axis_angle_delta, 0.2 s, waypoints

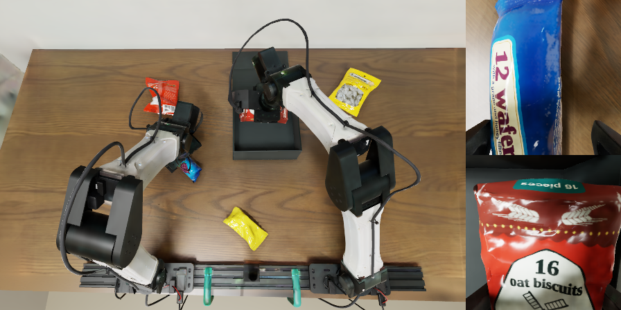R 471 -34 77, 27 16 -95, 96 0 27, 56. L 346 212 36, 23 21 -95, 73 -69 2, 67. Camera 68 35 794, 34 2 -94, 1 -100 -2

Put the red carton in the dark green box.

right position: -0.4 -0.1 -3.2; rotation: -0.28 0.96 0.00 3.6; gripper: 5.1
left position: -0.9 0.6 -1.1; rotation: 0.20 0.96 0.20 2.1; gripper: 6.7
